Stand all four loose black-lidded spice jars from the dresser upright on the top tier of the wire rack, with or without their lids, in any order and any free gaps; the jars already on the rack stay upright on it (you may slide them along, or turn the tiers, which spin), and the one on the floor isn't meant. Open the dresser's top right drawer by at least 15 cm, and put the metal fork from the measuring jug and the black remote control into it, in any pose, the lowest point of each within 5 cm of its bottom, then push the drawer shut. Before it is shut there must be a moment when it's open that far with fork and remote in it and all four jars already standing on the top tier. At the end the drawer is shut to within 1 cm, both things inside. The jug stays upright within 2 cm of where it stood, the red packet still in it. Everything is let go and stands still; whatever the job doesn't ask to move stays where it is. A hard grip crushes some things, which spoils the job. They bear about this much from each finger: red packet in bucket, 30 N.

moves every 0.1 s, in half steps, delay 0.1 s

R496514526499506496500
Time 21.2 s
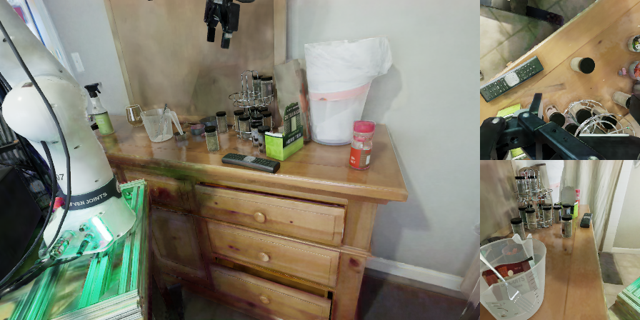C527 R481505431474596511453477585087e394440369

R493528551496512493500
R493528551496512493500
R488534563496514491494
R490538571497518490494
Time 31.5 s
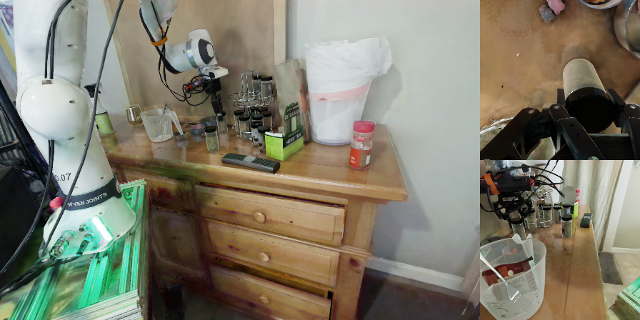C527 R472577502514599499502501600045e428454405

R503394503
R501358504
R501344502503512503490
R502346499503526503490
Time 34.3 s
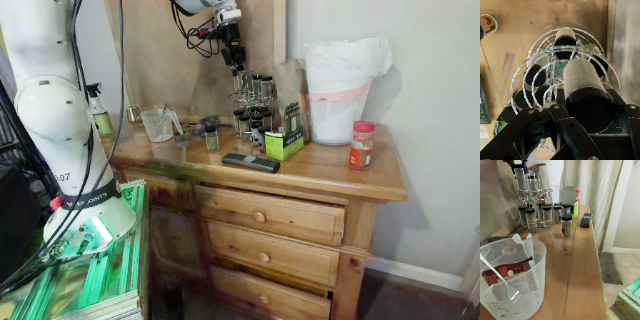C527 R496531492513599489551502586045e424449398

R502506506505496503490
R497502505
R495500503
R495498503
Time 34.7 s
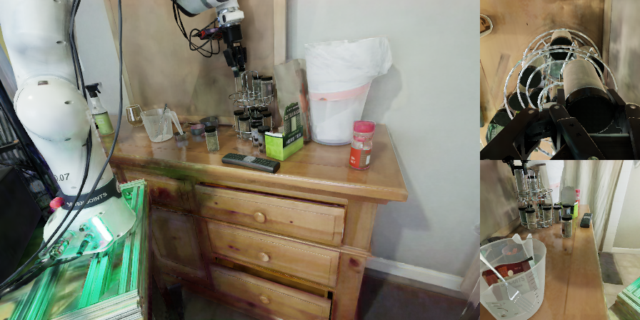C527 R497533492512599493549500587045e424449398

hold
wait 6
R499508498
R499514498
R499528498
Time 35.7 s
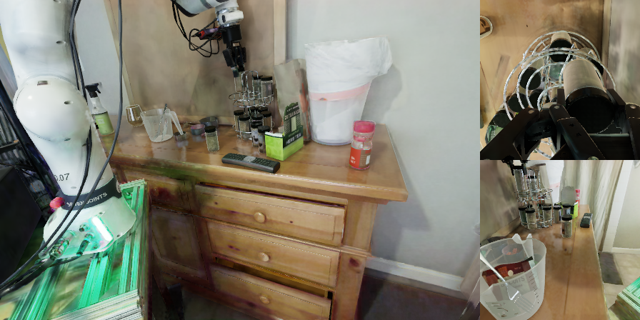C527 R496532493512599493549500587045e424449398

R500534500
R500534500
R502532501
R504528501
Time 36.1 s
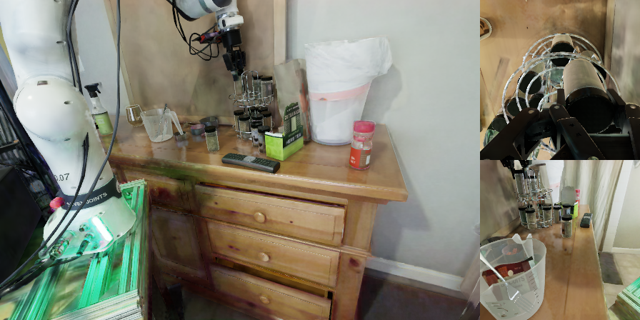C527 R495536493511599493548501588045e424449398

R504526501
R504524501
R504524501
R504522501
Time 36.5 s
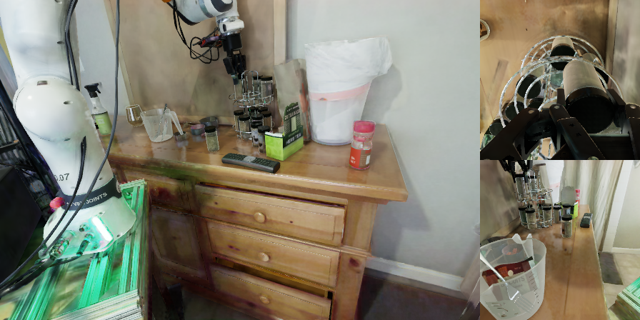C527 R495540493511599493548501588045e425450398

R504518501
R506512500
R506508500
R506506500
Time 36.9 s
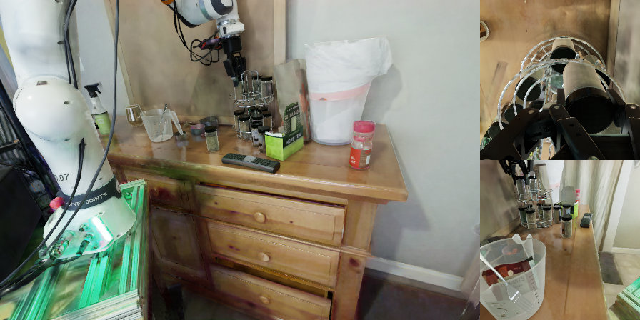C527 R495541492511599493548501588045e425450398

R506506500
R506506500
R506506500
R504506501
R504506501
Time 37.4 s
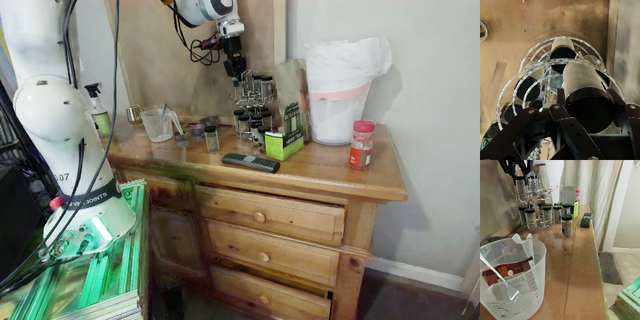C527 R495542493511599494549500587045e425450398

R502504499
R502504499
R501504498
R501504498
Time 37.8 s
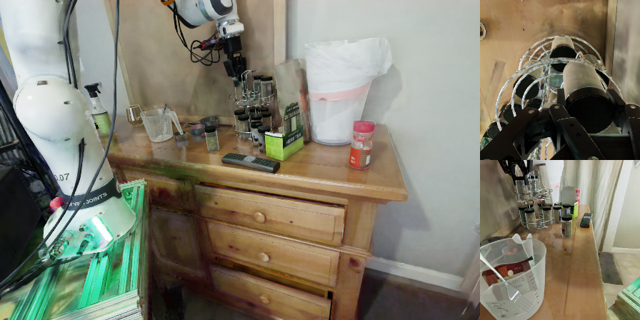C527 R496542493512599493549500587045e425450398

R501504498
R501504498
R501504498500500500514
R501504498500500500509
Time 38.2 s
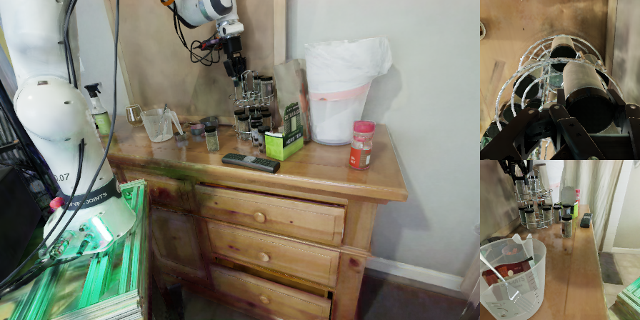C527 R496542493512599493549500587045e425450398

R501504498500500500509
hold
R499496502
R497490503
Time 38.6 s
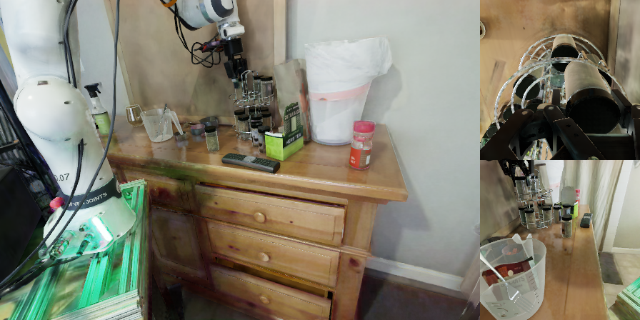C527 R496543492512599493549500587054e426450399

R497490503
R498490501
R498490501
R499492498
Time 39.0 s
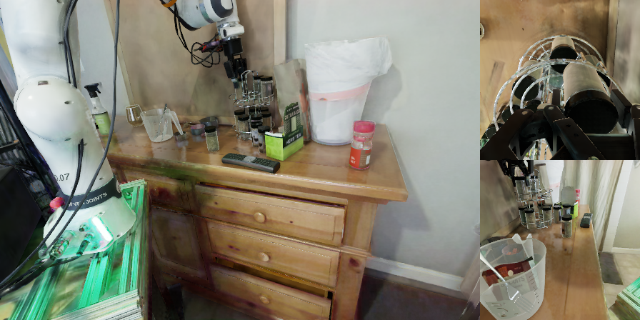C527 R496543493512599493549500587054e426450399

R499494498
R499468498
R498442499
R477426492499492502500
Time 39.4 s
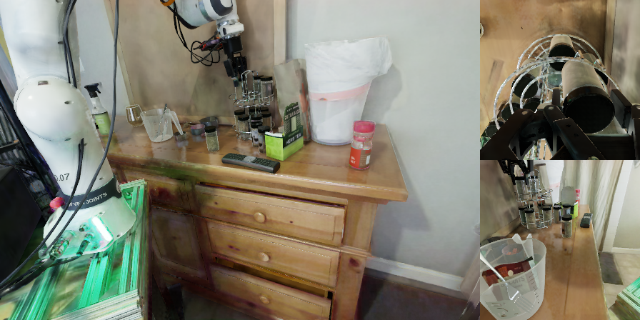C527 R497541493513599494549499587054e425450398

R454422483497482503500
R426452476497468505506
R406484471496460507506
R410508466496464507500
